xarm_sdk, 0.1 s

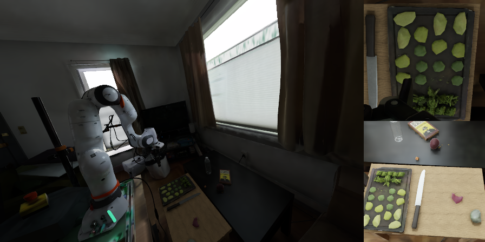R 312 241 345, 0 -1 -100, 1 100 -1, 85. Camera 255 -620 885, 37 90 -22, 89 -41 -18
arm.set_servo_cartesian([312.2, 240.6, 344.6, -179.6, -0.1, 179.5])
arm.set_gripper_position(850)

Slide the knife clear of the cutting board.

finish()
